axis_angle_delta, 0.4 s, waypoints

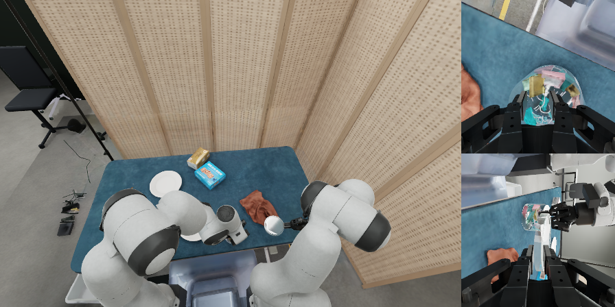R 292 -365 139, 4 94 -34, 2 34 94, 13. L 287 -107 67, 10 -18 -98, -50 84 -21, 30. Camera -57 -39 1108, 65 -4 -76, -2 -100 3

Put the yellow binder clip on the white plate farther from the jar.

right position: 0.0 0.0 0.0; gripper: 0.0
left position: -0.2 0.2 -0.1; rotation: 0.78 0.55 -0.28 0.3; gripper: 3.0
